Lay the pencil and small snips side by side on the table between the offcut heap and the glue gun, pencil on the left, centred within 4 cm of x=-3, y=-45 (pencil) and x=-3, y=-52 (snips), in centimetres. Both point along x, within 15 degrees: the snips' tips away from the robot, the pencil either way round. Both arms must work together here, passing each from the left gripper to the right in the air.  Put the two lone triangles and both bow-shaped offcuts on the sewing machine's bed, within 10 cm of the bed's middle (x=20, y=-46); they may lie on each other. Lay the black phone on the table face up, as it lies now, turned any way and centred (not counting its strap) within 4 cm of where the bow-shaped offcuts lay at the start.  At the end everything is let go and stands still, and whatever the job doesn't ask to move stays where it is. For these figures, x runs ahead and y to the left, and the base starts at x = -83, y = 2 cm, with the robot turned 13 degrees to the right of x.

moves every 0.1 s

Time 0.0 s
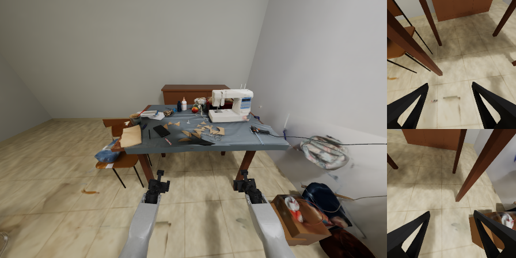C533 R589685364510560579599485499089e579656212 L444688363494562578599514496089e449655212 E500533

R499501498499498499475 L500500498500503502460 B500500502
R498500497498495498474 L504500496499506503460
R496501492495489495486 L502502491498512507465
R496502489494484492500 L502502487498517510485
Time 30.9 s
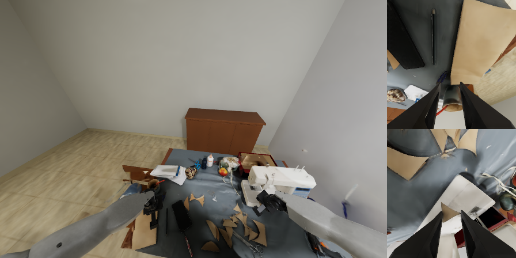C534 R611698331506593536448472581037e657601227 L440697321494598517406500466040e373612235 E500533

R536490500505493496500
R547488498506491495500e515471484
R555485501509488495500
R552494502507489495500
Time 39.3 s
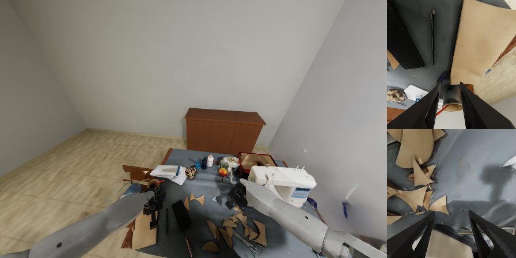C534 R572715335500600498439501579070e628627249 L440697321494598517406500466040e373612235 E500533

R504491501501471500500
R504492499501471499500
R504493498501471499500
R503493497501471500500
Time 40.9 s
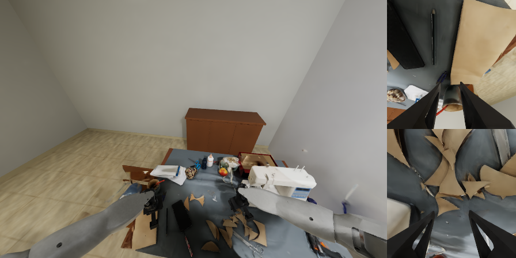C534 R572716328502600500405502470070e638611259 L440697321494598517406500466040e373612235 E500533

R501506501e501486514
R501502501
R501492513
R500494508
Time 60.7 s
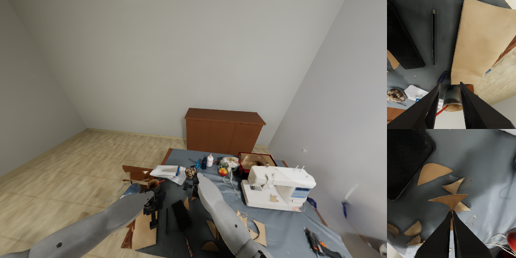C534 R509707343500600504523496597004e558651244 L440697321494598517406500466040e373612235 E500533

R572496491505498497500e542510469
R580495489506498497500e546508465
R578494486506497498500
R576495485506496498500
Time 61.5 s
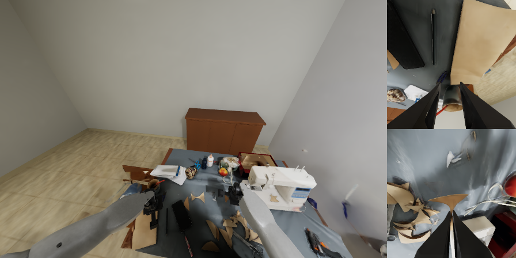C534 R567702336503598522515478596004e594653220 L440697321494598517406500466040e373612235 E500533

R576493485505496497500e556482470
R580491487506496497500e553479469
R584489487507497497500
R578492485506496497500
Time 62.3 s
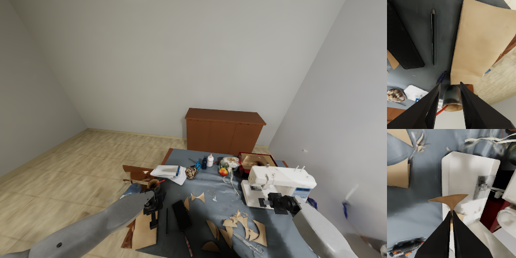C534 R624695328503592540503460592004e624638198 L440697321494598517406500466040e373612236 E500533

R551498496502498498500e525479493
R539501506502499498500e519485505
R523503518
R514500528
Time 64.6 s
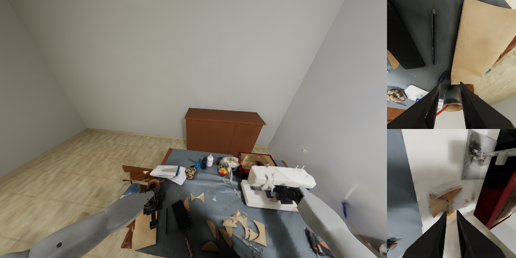C534 R640698343505590542501458591021e629636212 L440697321494598517406500466040e373612235 E500533

hold
R500498500
R500497501
R500498500
R502496493
R503494486
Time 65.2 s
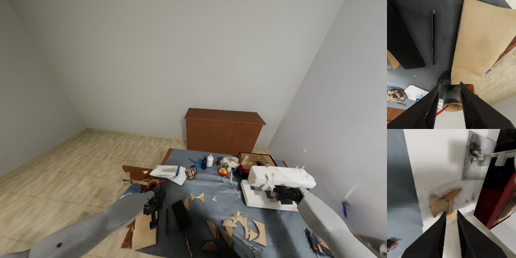C534 R639698342504590543501457590022e629636211 L440697321494598517406500466040e373612235 E500533

R506490471
R506492474
R508491469
R505495476
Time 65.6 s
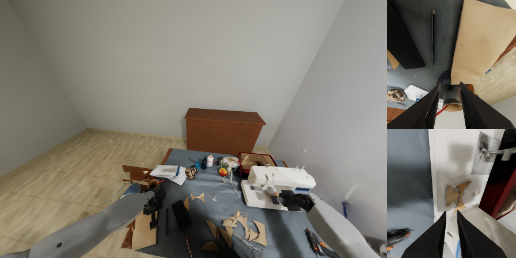C534 R642694332504590543501457590022e632633201 L440697321494598517406500466040e373612235 E500533

R495491478
R490493475497500500500
R466496486496499500520
R451502497495500500520
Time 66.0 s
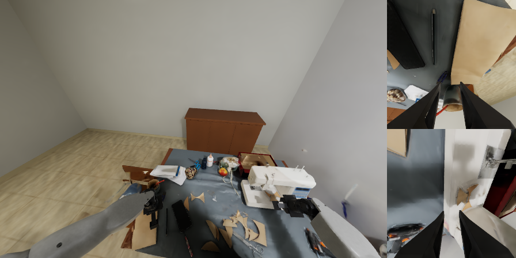C534 R635693324505592538501462592035e632632196 L440697321494598517406500466040e373612235 E500533

R434503510495500501511
R425498518496500502500e483515529
R423498520496500502500e481515533
R427497519495500501500
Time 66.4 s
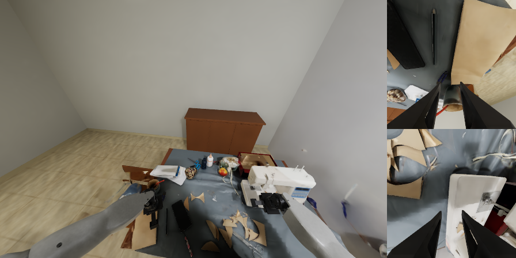C534 R606697327504596529501471596041e625638205 L440697321494598517406500466040e373612235 E500533

R426498520495500501500
R424497521496500502500
R423499519496500502500
R423501518495500502500
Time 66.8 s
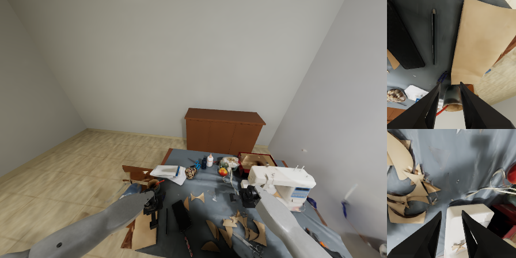C534 R580698332504597523500477597041e614645217 L440697321494598517406500466040e373612235 E500533

R423501518495500502500
R423499519495501502500e461507545
R422499518495501502500e461503546
R424499519494500501500
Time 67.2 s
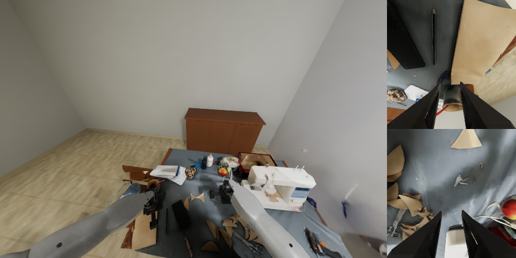C534 R547702337502599512500488599041e596649234 L440697321494598517406500466040e373612235 E500533

R424498520495500501500
R421498520495500502500
R421500515494500502500
R424503513494500502500
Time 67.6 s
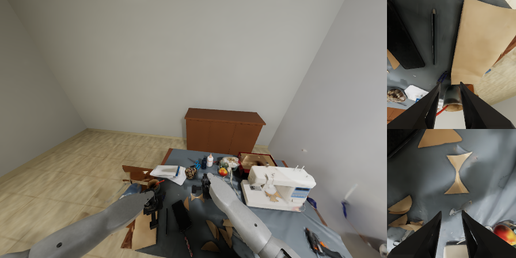C534 R518704343501600504501496600041e576649248 L440697321494598517406500466040e373612235 E500533

R442511512496500501500
R460520509497500501500e464492517
R479520504e480495508
R496518500
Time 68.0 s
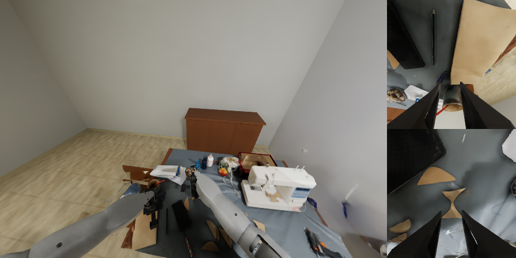C534 R503710346500600501500499600041e562647255 L440697321494598517406500466040e373612235 E500533

R501513499
R500511498
R500508498
R498506498
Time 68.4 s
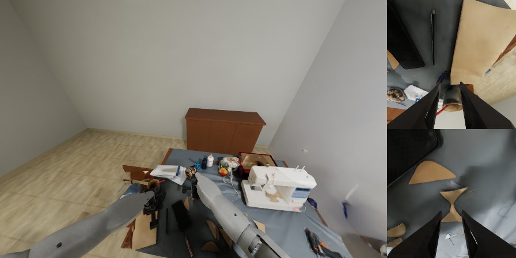C534 R505715346501600501501499600041e562647255 L441697321494598517406500466040e373612235 E500533

R497502498
R498500499
R498499499
R498499499
R498499499
R498499499
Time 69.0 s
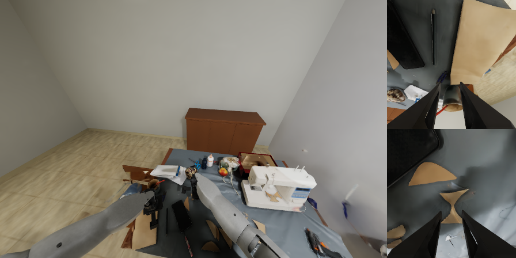C534 R505715346501600501501499600041e561647255 L441697321494598517406500466040e373612235 E500533

hold
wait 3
R501500501
R501501503
R500504502
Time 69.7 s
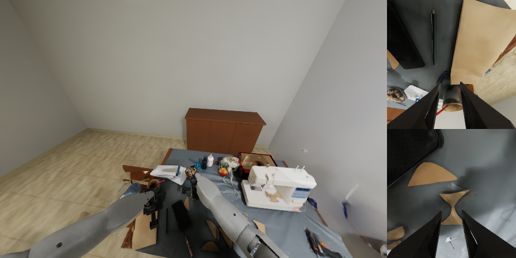C534 R505716346501600500501500600041e561647255 L441697321494598517406500466040e373612235 E500533

R499505502
R499503501
R499503501
R500504501
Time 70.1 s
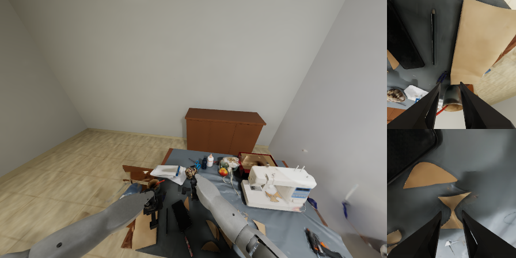C534 R505719346501600500501500600041e560647255 L441697321494598517406500466040e373612235 E500533

R500503501
R500502501
R500502501
R500503501
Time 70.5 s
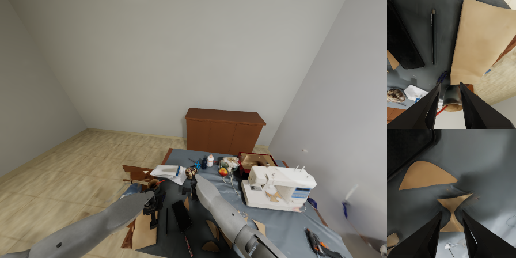C534 R505721347501600500501500600041e559647255 L441697321494598517406500466040e373612235 E500533

R500500500
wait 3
R501501501
R501502500
R501501500500500500464
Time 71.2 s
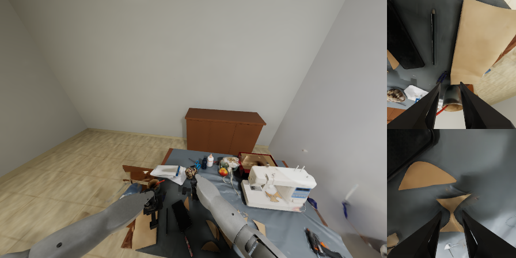C534 R505721347500600500501500600035e559647255 L441697321494598517406500466040e373612235 E500533

R501501500500500500464
R501501501501500500478
R502501502
R501501501
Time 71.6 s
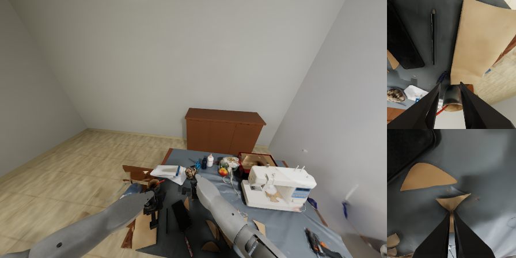C534 R504721346499600499501501600007e559647255 L441697321494598517406500466040e373612235 E500533

R501501501
R502495501
R502489501
R502478500
R501468501
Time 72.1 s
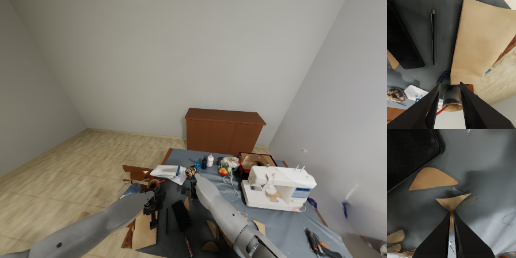C534 R503716346499600499501501600007e560647254 L441697321494598517406500466040e373612235 E500533

R503472503
R504481503
R503491502
R503496502
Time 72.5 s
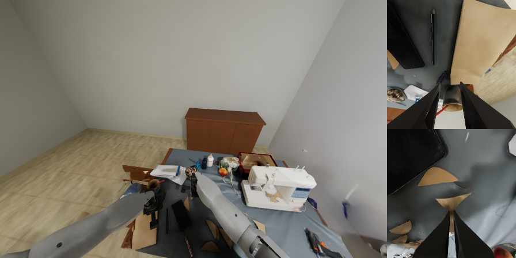C534 R503711345499600499501501600007e562647254 L441697321494598517406500466040e373612235 E500533

R503496502
R502496502
R502496502
R502497502
R501498501
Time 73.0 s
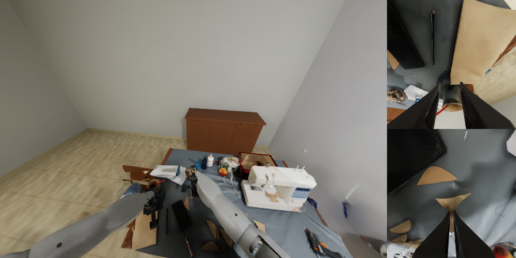C534 R504710346499600500501500600007e562647255 L441697321494598517406500466040e373612235 E500533

hold
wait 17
R507497499 L506502495501502500487
R515496498501499499500 L512505490502503500487
R534494495504498499500 L527513479504507500493
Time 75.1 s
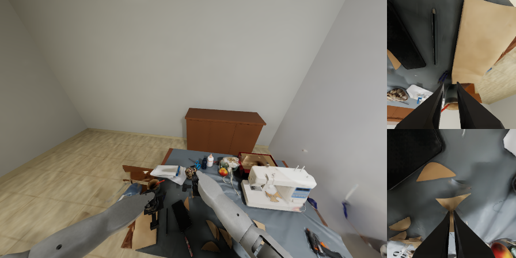C534 R507708346500600502500498600007e566648254 L442697320494598520405500469026e373613235 E500533

R549493492506498498500 L539522467505510501500
R567495486506497497500 L541531466504510500500
R576495484506496497500 L535533472502508499500
R581492485508496497500e571496467 L518526487501503500500
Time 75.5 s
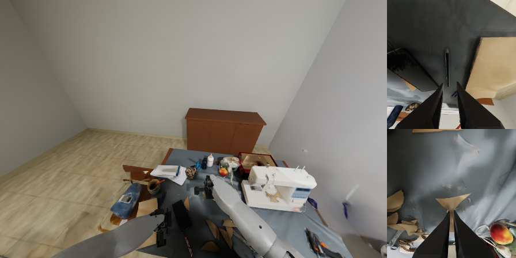C534 R530705343502599511496489599007e585649245 L456710307496597524402501481026e378619231 E500533

R581490485508496498500e572490465 L506519495
R584489484509496497500e571486462 L502511503
R588488482509495497500e570482457 L499510502
R591489481509495497500e570478454 L500508501
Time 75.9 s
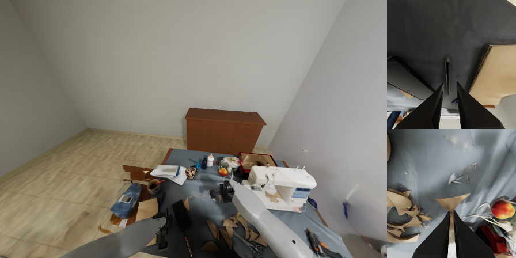C534 R555701339503598522491479597007e606646233 L456715307495597525402500480026e380622231 E500533

R566493484506496497500e550482466 L500503501
R566492483506496497500e549478465 L502502500
R568490484507496498500 L501502500
R574490483507496498500
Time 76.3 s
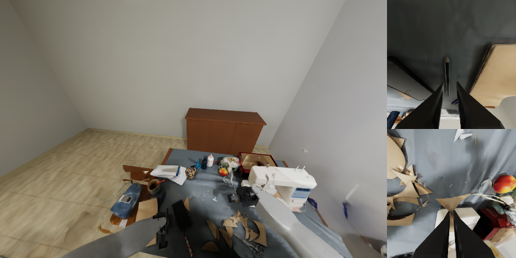C534 R581696336504594533486468594007e625638220 L456716308495597525402500480026e380622231 E500533

R577492481506496497500
R576493480506495496500
R569494479505495497500
R543498484502497498500
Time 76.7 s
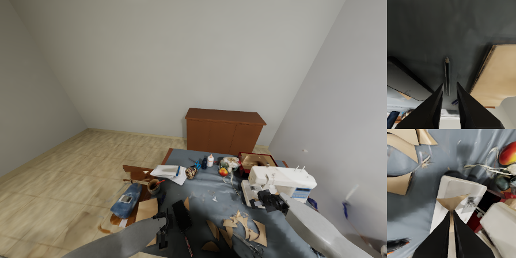C534 R610693331506591542480460589007e641625207 L456717308495597526402500480026e380622231 E500533

R542497485503498498500
R525497491503498500500
R537496490503498499500e519474485
R547497490503497498500
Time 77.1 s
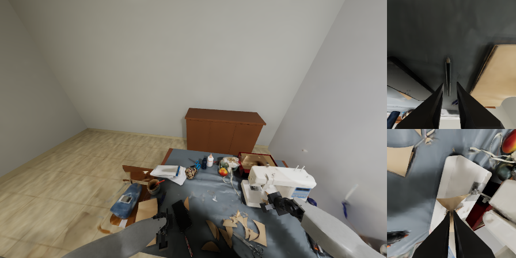C534 R619691329505588547478456587007e647618202 L456717308495597526402500480026e380622231 E500533

R543502500503497498500
R532510508
R512514519
R501512526
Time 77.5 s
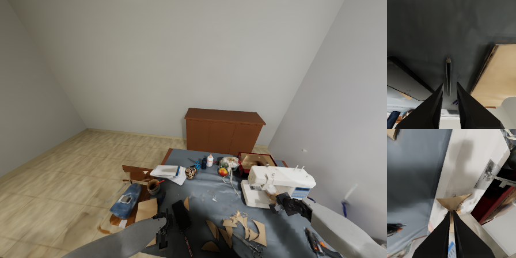C534 R635695331507588548474456586007e650615203 L456717308495597526402500480026e380622231 E500533

R499507525
R499504520
R500502511
R499500504
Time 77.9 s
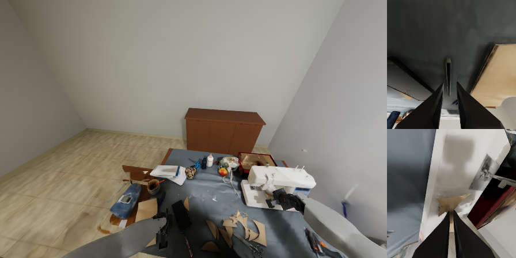C534 R635697338507587549475454585007e647619208 L456717308495597526402500480026e380622231 E500533

R497499501
R497500500
R498500500 L500498500
R497500500
R497499500
hold
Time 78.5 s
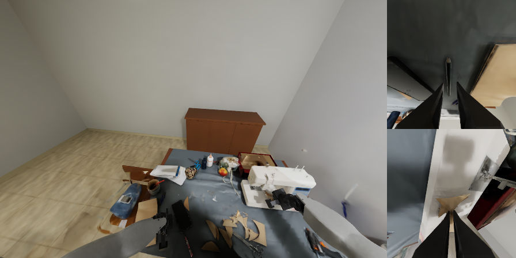C534 R635697338506587549475454585007e646619208 L456717308495597526402500480026e380622231 E500533

hold
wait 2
R500499500501500500518 L502500500
R500499500501500500518 L503502501
R501499499500500500512 L504504501
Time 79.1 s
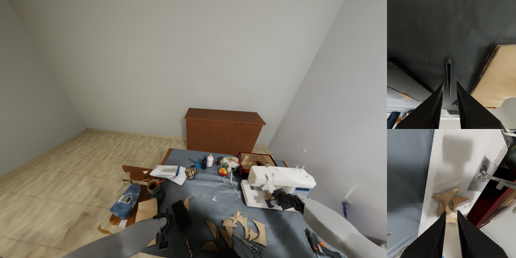C534 R634697338506587550475453585023e646619208 L456717308495597526402500480026e381622231 E500533

L502506500
L501504500
L501503500
L501503501
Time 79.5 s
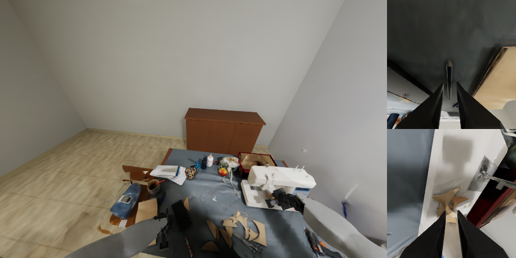C534 R634697338506587550475453585024e646619208 L456719308495597526402500480026e382623231 E500533

L501504500
L501504500
L501504500
L502505500
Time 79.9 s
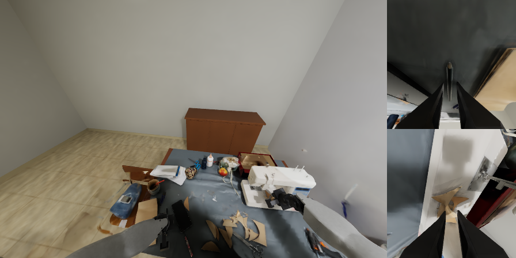C534 R634697338506587550475453585024e646619208 L456720308495596526402500480026e382624232 E500533

R500500500 L500500500
L500500500
L499500500
L500499500
L500498499
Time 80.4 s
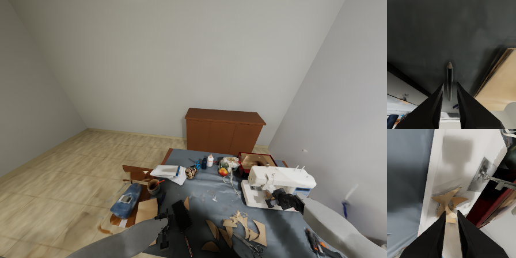C534 R634697338506587550474453585024e646619208 L457720309495596526402500480026e382624232 E500533

L501498499
L501498499
L501499499
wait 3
R500494495 L500499500500500501480
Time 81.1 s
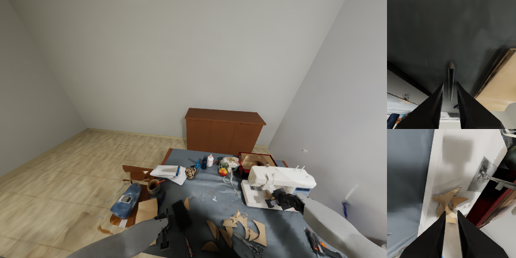C534 R634697338506587550474453585024e647619207 L457720309495596526402501480021e382624232 E500533

R499489491 L500499499500500501480
R490484481501498502500 L501499500500500500491
R484479474503496503500
R466484474506490507514 L501491500
